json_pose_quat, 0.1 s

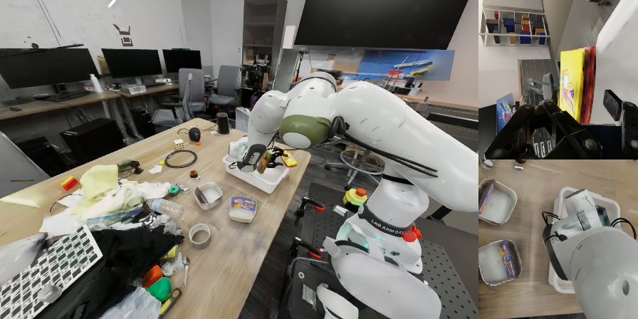R 392 -297 110, -76 -58 -29, 23 18 -96, 58. Camera 276 507 657, 37 -72 -59, -87 -48 3
{"arm": {"position": [0.392, -0.297, 0.110], "rotation": [0.266, -0.353, -0.722, 0.532], "gripper": 0.058}}

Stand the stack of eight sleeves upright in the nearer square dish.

{"arm": {"position": [0.389, -0.298, 0.110], "rotation": [0.260, -0.353, -0.727, 0.529]}}
